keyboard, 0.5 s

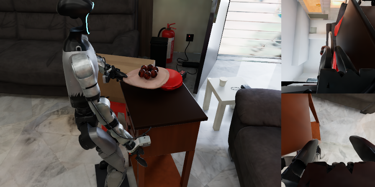R 16 929 708, 57 82 -8, 13 -19 -97, 78. L -80 666 1030, 77 -2 -63, 2 100 -1, 12. Camera 1509, 0 60 80, 100 0 0

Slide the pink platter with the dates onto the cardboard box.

L> a6 r2 w29 q5 x12
